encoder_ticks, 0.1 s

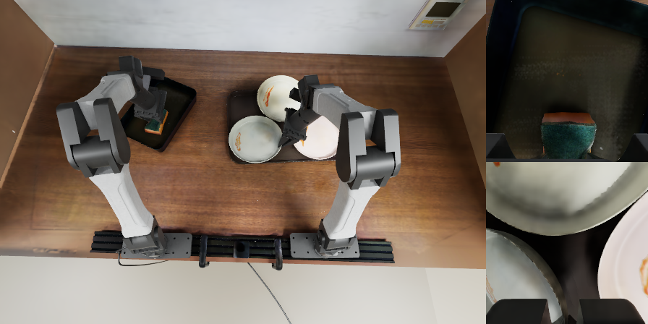R joints 7 115 75 -47 -22 19, 320 -134 36, 2 37 -93, -21 -91 -37, 3. L joints 9 122 88 -39 7 18, 420 303 24, 29 -8 -95, -19 -98 2, 40. Camera -31 1 808, 35 -1 -94, 0 -100 1
2122,3353,2905,1515,1802,2267,3,2147,3439,3044,1602,2123,2254,40

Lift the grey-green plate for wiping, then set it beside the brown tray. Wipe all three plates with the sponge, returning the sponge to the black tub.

2095,3216,2852,1507,1795,2328,0,2147,3380,3101,1508,2123,2254,36
